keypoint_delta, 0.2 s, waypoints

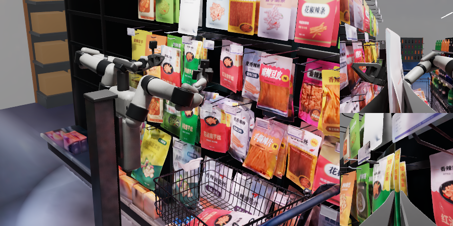R 172 449 1982, 7 -53 85, 100 8 -3, 7. L -27 433 2052, 55 -33 -77, -81 0 -58, 13. Base. Camera 1768, 0 34 94, 100 0 0

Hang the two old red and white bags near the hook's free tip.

R505501467433516503500519518 L509509496508490509487491493 B500500500
